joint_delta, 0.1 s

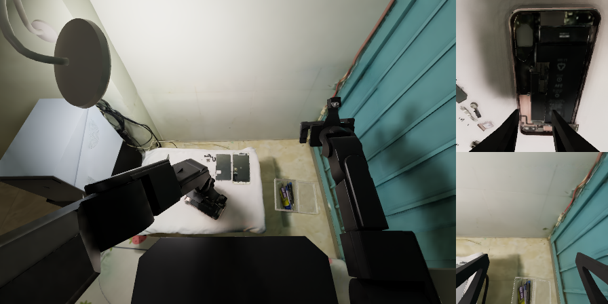R joints -5 8 0 -87 -1 1 35, 604 -271 311, 84 -8 -53, -1 -99 14, 99. L joints 33 -3 -73 28 -39 -46 -2, 466 116 36, 0 0 -100, -86 51 0, 35. Torso joints 220. Base. Camera 217 22 823, 49 -1 -87, -1 -100 0

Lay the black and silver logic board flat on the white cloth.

L500516493465492518519499 B500500500
